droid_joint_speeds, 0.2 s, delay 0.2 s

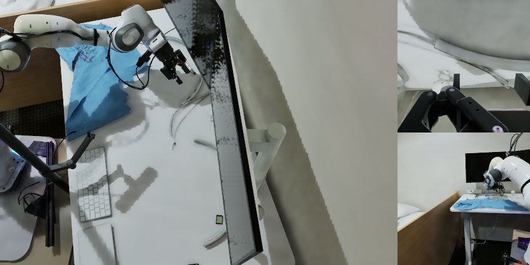R joints -35 53 -40 -68 -13 134 60, 787 317 73, 60 -38 -71, 35 92 -20, 70. Camera 897 -507 1156, -3 46 -89, 100 5 -1

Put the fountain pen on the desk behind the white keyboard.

[0.07, -0.03, 0.17, 0.03, -0.25, 0.11, 0.39, 0.21]
